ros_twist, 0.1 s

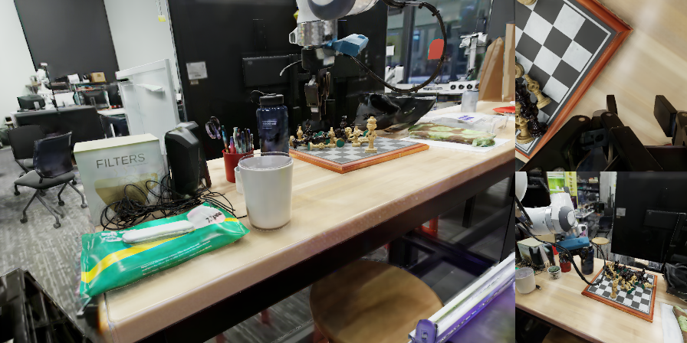R 483 75 163, 13 -13 -98, -52 84 -18, 41. Camera -71 589 262, 82 -47 -31, -52 -85 -8

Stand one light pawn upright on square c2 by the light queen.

twist: {linear: {x: 0.074, y: -0.105, z: -0.007}, angular: {x: 0.03, y: 0.13, z: 0.57}}
gripper: {position: 0.042}
